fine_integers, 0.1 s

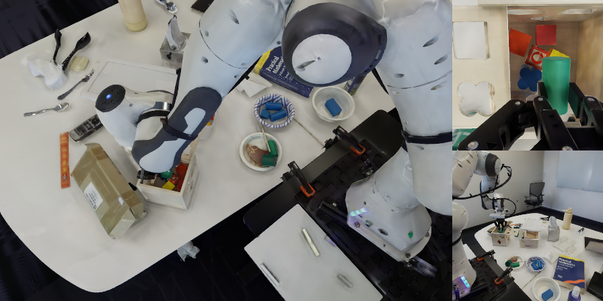R 467 385 130, -11 -7 -99, -60 80 1, 29. Camera 60 470 978, 35 -30 -89, -63 -78 1
46690,38461,13010,9610,-28574,555,2863

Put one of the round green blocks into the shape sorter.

46983,38481,11681,9739,-28582,576,22
